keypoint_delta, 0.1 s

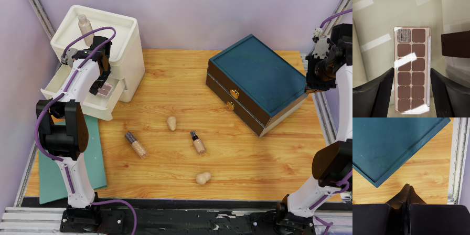R 408 693 511, 4 88 48, 100 0 -8, 0. L -307 816 622, -53 77 37, 42 -14 90, 53. Camera 960, 0 86 51, 100 0 0

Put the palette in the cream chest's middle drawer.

R500500500500500500500500500 L498518496490498492496493502
